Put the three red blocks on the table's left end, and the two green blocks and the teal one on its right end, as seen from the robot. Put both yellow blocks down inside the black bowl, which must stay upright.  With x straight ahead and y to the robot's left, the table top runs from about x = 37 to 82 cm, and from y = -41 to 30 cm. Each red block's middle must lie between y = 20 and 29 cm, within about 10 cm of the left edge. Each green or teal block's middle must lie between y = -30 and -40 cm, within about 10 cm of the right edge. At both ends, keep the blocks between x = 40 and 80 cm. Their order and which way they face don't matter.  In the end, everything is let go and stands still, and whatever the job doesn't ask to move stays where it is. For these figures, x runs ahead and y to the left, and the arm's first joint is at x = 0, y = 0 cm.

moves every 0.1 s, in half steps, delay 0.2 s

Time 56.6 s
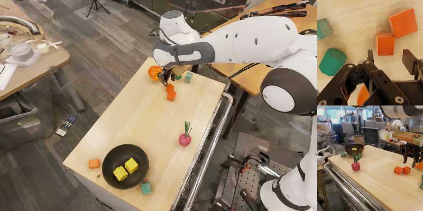C554 R509693424503600498433501426050e577583337

R494520500504500507500
R494504498504500509500
R495498496502500509500
R497498495502500509500
R497498495502500509500
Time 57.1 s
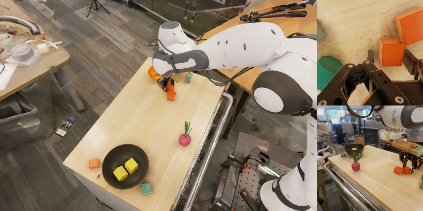C554 R509701424504600499433502426050e575586339

R498498493500500506460
R500496492499498504460
R502496492499498504460
R502496494499498502463
R501498496500498500471
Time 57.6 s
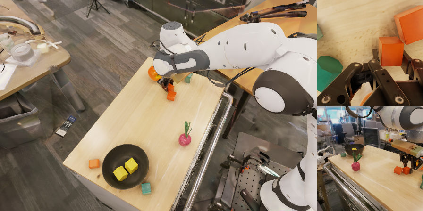C554 R508701424501600500433500426033e575586338

R501498498500498500472
R498500501500500500472
hold
hold
hold
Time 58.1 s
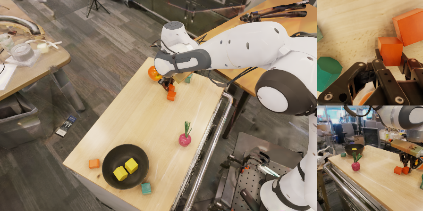C554 R509700424500600500433500425028e576585338

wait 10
R499478502
R499452502
R499408498
R503370488
R505364460
R508372438499504496490
R506406392500508494490
R507436354500512492490
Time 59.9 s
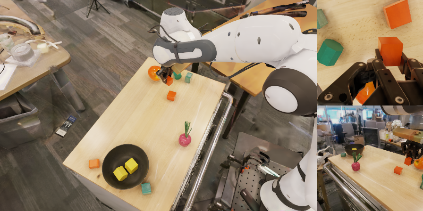C554 R505685424497600500433498425028e579581334

R508466321498512491490
R511480305498514491490
R514486302500514494490
R515490306503514497490
R513492310505514497490
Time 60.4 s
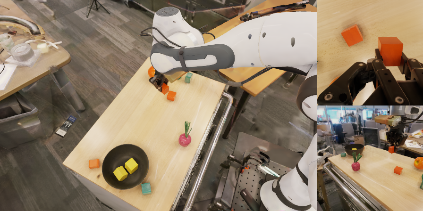C554 R500675398499600498428498430028e587572323

R514494315505514497490
R511496318506514500490
R510498324506514500490
R509502326508514500490
R508504329509514498490
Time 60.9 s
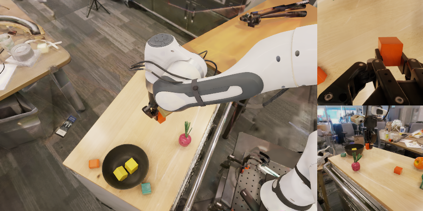C554 R496674361500600496423497437028e597567313

R505508331509514498490
R502510334508514500490
R501516338508514500490
R499522339508514500490
R497536351508514500490
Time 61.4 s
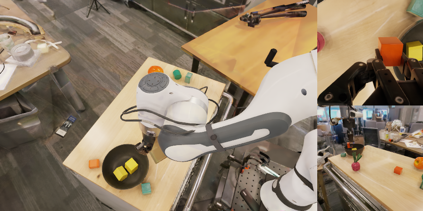C554 R493676326500600496418498443028e602565306

R495548361508514500490
R494566398506510500490
R493578429506508500490
R495578467506506500490
R497574489506504500490
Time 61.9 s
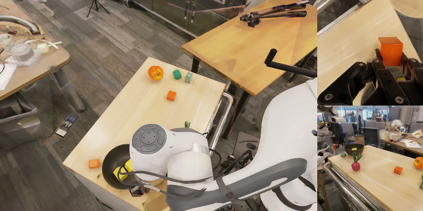C554 R491683297500600497414498450028e599565302

R499560502506502500490
R503548505506500500490
R505534506508500502490
R505526506508498502490
R507520504506498502490
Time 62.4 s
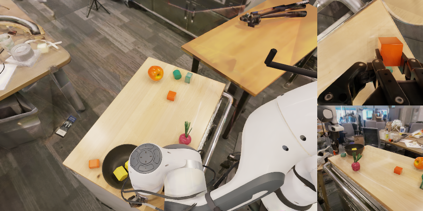C554 R489696293500600497412499452028e591568302

R508516502506498500490
R508510502506498500490
R507506504506498502490
R507504504506500502522
R507502504506500502522
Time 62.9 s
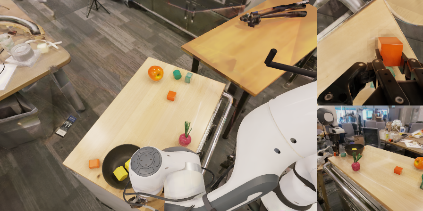C554 R489699293500600497412499452028e589569302

R508502502506500500522
R510502503506498500514
R508502502504498501506
R506500502
R505498504
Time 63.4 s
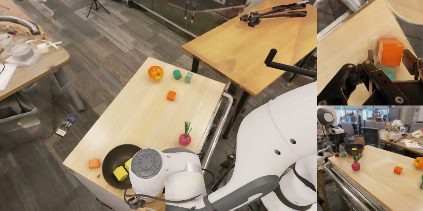C554 R489699293500600499413499452050e589569302

R503496505
R503494505
R503494505
R501494502
R502496501
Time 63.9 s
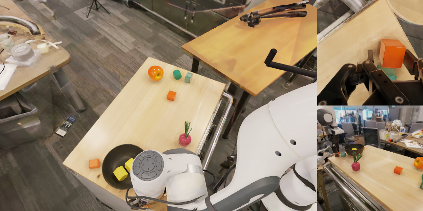C554 R490700293500600499413499451050e589569302

hold
hold
hold
hold
hold
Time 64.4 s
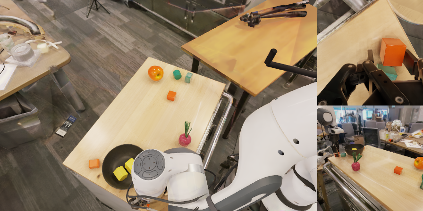C554 R490699294499600499413499451050e590568302

R500480500
R499458502502500499500
R501412504506496502515
R504372507510494503515
R505342510513490504512
R507328512515488504500
R509348513515488504500
R507372512513488504500
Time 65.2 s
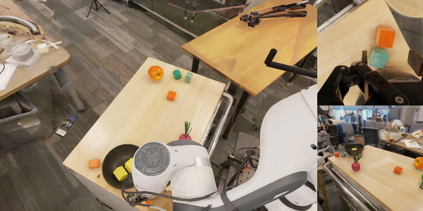C554 R489682295495600504414498448065e600565301

R505418510512490501500
R502452507509490498500
R501480504505492497500
R498492501502494494500
R498496499500496494500
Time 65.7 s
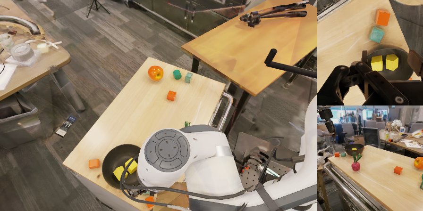C554 R490662297490599512417498444065e612563300

R498498499500496494500
R498496499500496494500
R498496499500496494500
R496496499
R492498498
R492502498
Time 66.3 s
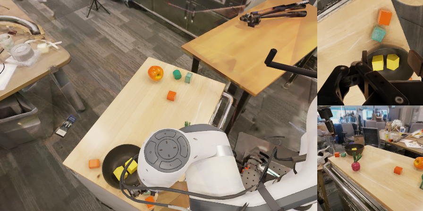C554 R491662298491599513418500443065e612563300

R495504496
R497504497
hold
hold
hold
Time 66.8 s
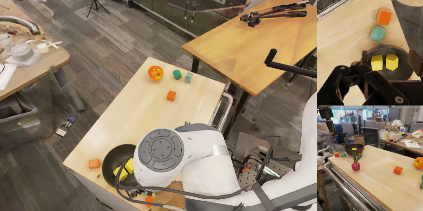C554 R490662298492599513418501442065e611564300

R503498497
R503498497
hold
hold
hold
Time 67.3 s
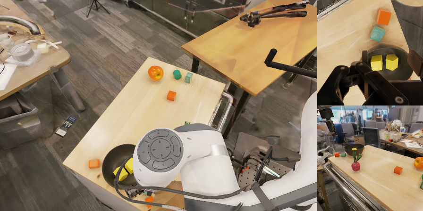C554 R490662298492599512418501442065e610564300

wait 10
R499522502500504500500
R499542504500508500500
R491588510499514502500
R480630513501520504500
R472662519501520504500
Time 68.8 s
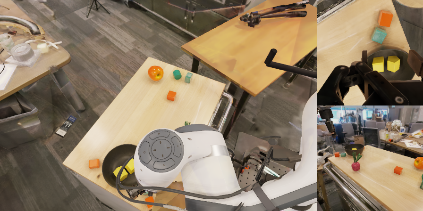C554 R491664298493599512417501444065e609564300

R470678525503518503500
R469660527503512503500
R470636525503508505500
R472598519503504505500
R475568516505502506500
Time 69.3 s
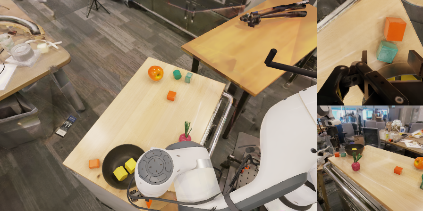C554 R490690300496599512412502452065e597566301

R478538510504502507500
R479518507504502507500
R482508505502500507500
R482506505502500507500
R482506505502500507500
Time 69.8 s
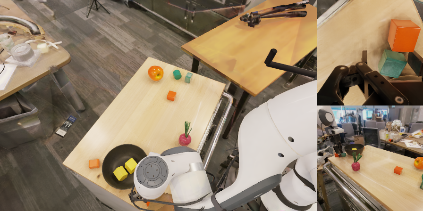C554 R489700301496599512411502454065e589569302

R484506506503500505500
R488508505503500505460
R491508502501500502460
R494506498502500501460
R497504497500500500460
